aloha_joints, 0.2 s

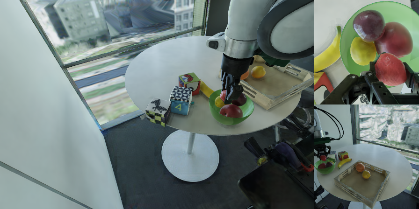R joints -23 3 46 -147 -7 147 -31, 408 177 119, -1 -3 -100, -88 48 0, 44. Camera 143 533 496, 66 -24 -71, -42 -90 -9
[-0.401, 0.056, 0.805, -2.569, -0.127, 2.567, -0.533, 0.51]

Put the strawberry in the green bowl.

[-0.375, 0.183, 0.759, -2.530, -0.254, 2.629, -0.435, 0.05]
